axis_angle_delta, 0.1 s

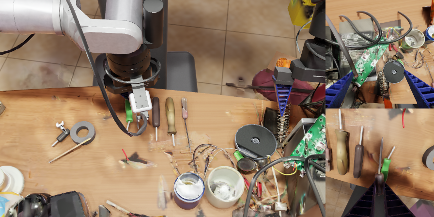R 201 -25 65, 0 1 -100, 24 -97 -1, 16. L 337 336 197, 53 -8 -84, -15 -99 0, 103. Camera 650 36 753, -52 2 -86, 3 100 0

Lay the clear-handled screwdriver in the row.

right position: -0.3 1.7 -1.0; rotation: 0.01 0.00 -1.00 9.0; gripper: 0.0
left position: 0.0 0.0 0.0; rotation: -0.36 0.33 -0.87 0.1
